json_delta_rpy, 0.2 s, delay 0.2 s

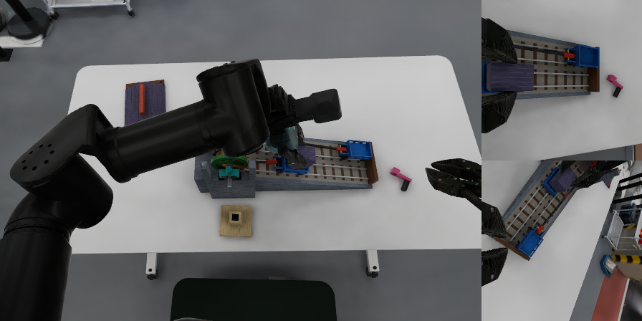R 395 -368 223, 60 43 -67, 58 -82 0, 14. L 460 -117 154, 3 -43 -90, -100 -2 -2, 36. Camera 146 -4 860, 39 4 -92, 2 -100 -4

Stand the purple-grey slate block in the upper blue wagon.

{"right": {"grip": 0.17}, "left": {"position": {"x": -0.2, "y": 1.2, "z": -5.2}, "grip": 0.00}}
